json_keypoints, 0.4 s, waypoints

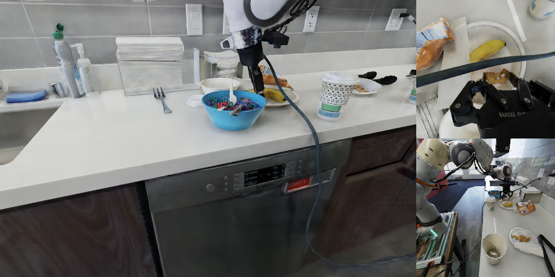R 676 148 34, -9 -32 -94, -83 55 -11, 63. Camera 197 662 248, 73 -46 -50, -54 -84 0
{"arm": {"points": [686.8, 186.5, 147.7, 710.5, 125.6, 38.9, 642.1, 170.9, 29.9]}}

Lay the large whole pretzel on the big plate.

{"arm": {"points": [693.8, 185.0, 139.0, 719.7, 121.3, 32.4, 652.6, 167.4, 20.3]}}
